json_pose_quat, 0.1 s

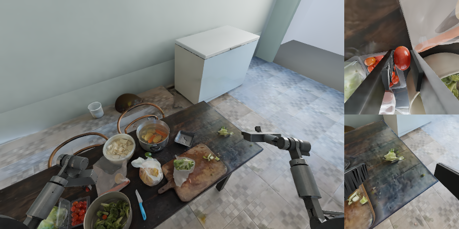R 712 -500 265, 73 1 -68, 1 -100 -1, 96. L 427 491 118, -4 -2 -100, 9 -100 2, 21. Base. Camera 61 -1 1090, 71 0 -71, 0 -100 0
{"right": {"position": [0.712, -0.500, 0.265], "rotation": [0.004, -0.917, -0.002, -0.399], "gripper": 0.096}, "left": {"position": [0.427, 0.491, 0.118], "rotation": [0.009, 0.999, 0.046, -0.020], "gripper": 0.021}, "base": [0.000, 0.000, 0.000]}

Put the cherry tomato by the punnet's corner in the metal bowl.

{"right": {"position": [0.711, -0.500, 0.265]}, "left": {"position": [0.426, 0.490, 0.123], "rotation": [0.009, 0.999, 0.049, -0.020], "gripper": 0.020}}
